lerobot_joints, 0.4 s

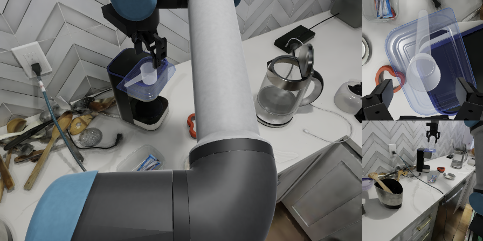R joints -206 -62 55 -83 -89 229, 682 -178 344, 2 1 -100, 96 26 2, 68. Camera 150 4 819, 51 -28 -81, -47 -88 1
{"j1.pos": -205.9, "j2.pos": -61.8, "j3.pos": 54.5, "j4.pos": -83.3, "j5.pos": -89.0, "j6.pos": 228.9, "grip.pos": 80}

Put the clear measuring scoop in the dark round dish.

{"j1.pos": -205.7, "j2.pos": -62.8, "j3.pos": 61.2, "j4.pos": -89.4, "j5.pos": -88.9, "j6.pos": 230.3, "grip.pos": 33}
